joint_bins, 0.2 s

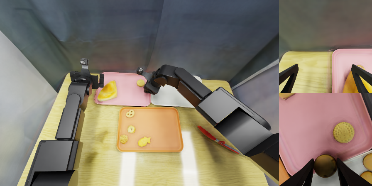R joints -32 13 44 -66 -27 32 60, 572 -29 50, 17 36 -92, 91 -42 0, 42. L joints 7 -8 0 86 0 0 -35, 614 262 109, 85 8 -52, 1 -99 -14, 99. Torso joints 34. Base. Camera 215 25 615, 50 -2 -86, 0 -100 2

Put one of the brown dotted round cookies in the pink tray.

137 117 126 123 138 109 126 94 128 128 128 128 128 128 128 252 128 128 128 128
